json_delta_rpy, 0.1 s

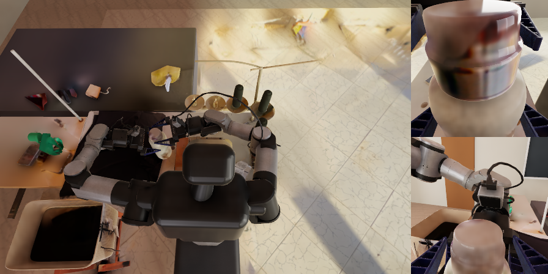R 329 240 337, -26 96 4, 96 26 5, 87. L 329 232 256, 4 -97 -23, -100 -4 -1, 90. Camera -168 -32 1278, 46 2 -89, 2 -100 -2

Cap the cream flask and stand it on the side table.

{"right": {"position": {"x": -0.7, "y": -0.7, "z": -5.0}, "rotation": {"roll": -1.3, "pitch": -0.3, "yaw": 0.9}, "grip": 0.79}, "left": {"position": {"x": 0.6, "y": 0.7, "z": -3.8}, "grip": 0.47}}
